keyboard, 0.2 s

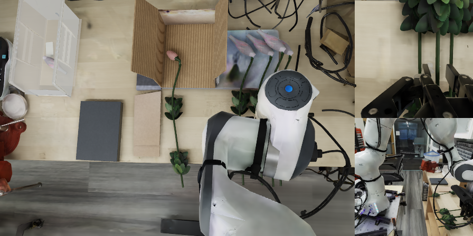R 125 808 69, 7 99 -9, -100 7 0, 29. Camera 865, -15 98 12, 99 15 0

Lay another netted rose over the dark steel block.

> r1 x1
